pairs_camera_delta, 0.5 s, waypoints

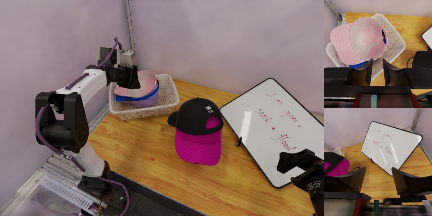R 408 164 524, 34 -53 78, 88 48 -6, 85. L -122 -109 822, 50 -10 86, 85 23 -47, 29. Camera 732, -1 -68 -73

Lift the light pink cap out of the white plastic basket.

R: position x=+0 y=+0 z=+0 rotation rx=+0.1 ry=+0.0 rz=+0.0 | L: position x=+18 y=+19 z=+0 rotation rx=+3.6 ry=+0.7 rz=+23.5 grip=+1
